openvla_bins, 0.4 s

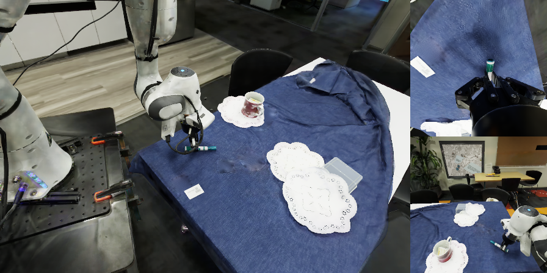R -40 44 872, 7 68 73, -10 -73 68, 17. Camera 677, 9 -69 -72

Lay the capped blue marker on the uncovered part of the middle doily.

135 115 113 128 129 128 0
